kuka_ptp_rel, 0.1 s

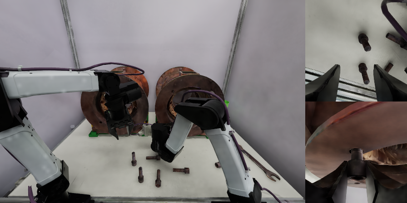R joints 53 122 46 72 62 -87, 377 -89 109, 99 -16 -2, 2 0 100, 21. L joints -51 79 75 -75 -21 -80, 189 126 175, 40 11 -91, 50 -86 11, 44. Camera -238 -42 500, 93 8 -37, 9 -100 0

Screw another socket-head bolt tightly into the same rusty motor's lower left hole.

R: PTP_REL {A1 0.03, A2 -0.24, A3 -0.05, A4 -0.92, A5 -0.04, A6 1.54}
R: GRIP(0.0)
L: GRIP(44.0)
